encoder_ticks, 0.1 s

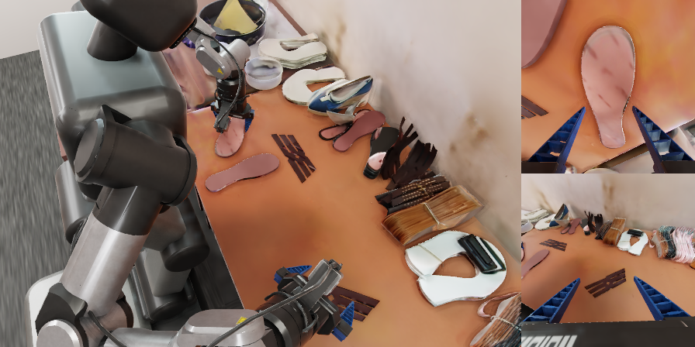R joints 35 -28 -54 -124 84 -72 38, 239 -419 235, 75 29 -59, 36 -93 0, 101. L joints -52 64 -74 -106 -115 -65 -18, 305 253 28, -1 0 -100, -76 65 0, 84. Camera 10 -591 958, 25 54 -80, 91 -42 0
2452,1735,1428,634,3004,1234,2485,101,1457,2778,1206,844,735,1314,1846,84

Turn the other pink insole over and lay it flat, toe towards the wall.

2452,1735,1428,634,3004,1234,2485,101,1458,2771,1203,856,733,1317,1853,85
